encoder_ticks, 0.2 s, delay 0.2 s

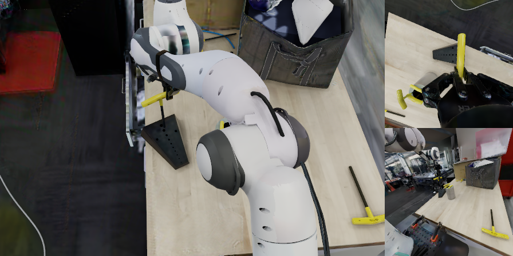R joints 3 45 16 -68 -5 107 84, 704 198 236, -11 8 -99, 93 36 -7, 18. Camera -76 181 1197, 56 -4 -83, -9 -100 -1
2087,2555,2226,1274,1991,3262,3006,18

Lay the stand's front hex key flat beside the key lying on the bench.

2088,2567,2227,1302,2000,3235,3003,0
